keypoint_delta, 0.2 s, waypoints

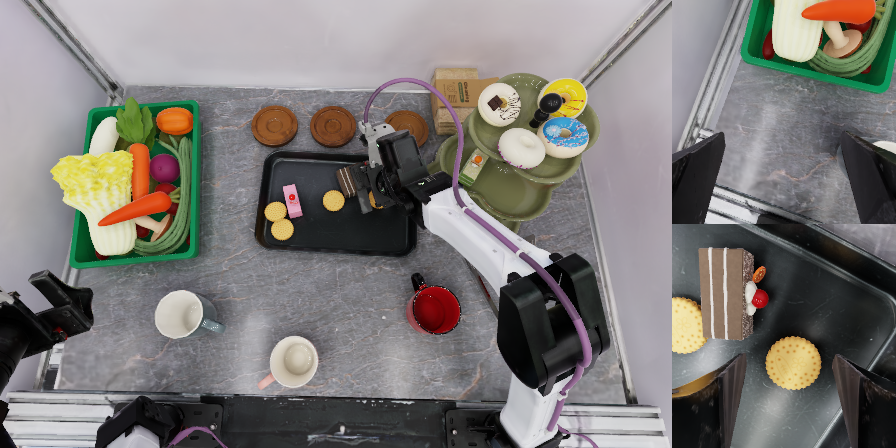R 95 735 316, -24 81 53, 92 1 40, 72. L -417 543 54, -26 62 74, 94 0 33, 92. Camera 766, 0 95 31, 100 0 0

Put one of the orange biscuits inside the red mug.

R502506496505502499497503496 L500500500
